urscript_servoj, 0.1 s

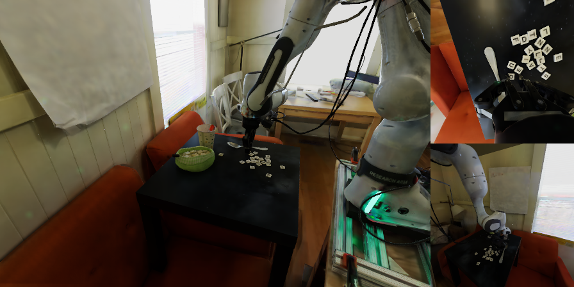R joints -31 27 8 -136 -10 163 -18, 458 -183 19, -1 0 -100, -7 100 0, 28. Camera 181 659 518, 42 -78 -47, -88 -48 0
servoj([-0.5402, 0.4780, 0.1343, -2.3780, -0.1704, 2.8467, -0.3129])
rq_move(174)

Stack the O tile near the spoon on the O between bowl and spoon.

servoj([-0.5302, 0.4996, 0.1260, -2.3557, -0.1714, 2.8575, -0.3024])
rq_move(175)
